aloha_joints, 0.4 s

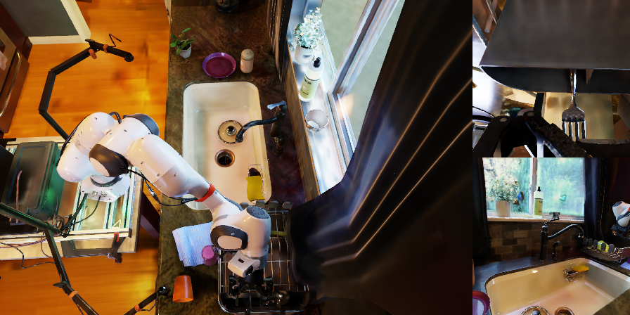R joints -19 35 -19 -89 -41 136 85, 584 -524 177, -6 -68 -73, 100 -5 -4, 77. Camera 522 -549 1284, 3 45 -89, 100 -3 2
[-0.326, 0.608, -0.330, -1.552, -0.714, 2.374, 1.483, 0.85]

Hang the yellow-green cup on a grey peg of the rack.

[-0.320, 0.420, -0.278, -1.721, -0.685, 2.398, 1.387, 0.85]
